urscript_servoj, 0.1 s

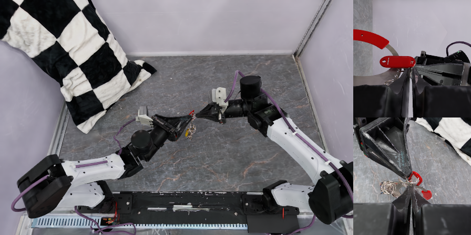R joints 25 72 55 -12 -58 -39, 247 -40 250, 5 97 -24, 97 1 23, 1. L joints -55 70 24 48 -19 -90, 240 1 242, 81 -59 3, -2 2 100, 2. Camera -164 9 963, 49 3 -87, 1 -100 -3
servoj([0.4378, 1.2576, 0.9669, -0.2093, -1.0137, -0.6768]) # right
rq_move(251) # right
servoj([-0.9536, 1.2199, 0.4107, 0.8412, -0.3260, -1.5661]) # left
rq_move(249) # left

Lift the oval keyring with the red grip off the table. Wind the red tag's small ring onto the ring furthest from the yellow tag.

servoj([0.4439, 1.2536, 0.9657, -0.2336, -1.0605, -0.7332]) # right
rq_move(255) # right
servoj([-0.9157, 1.1729, 0.3714, 0.8557, -0.1743, -1.5103]) # left
rq_move(255) # left
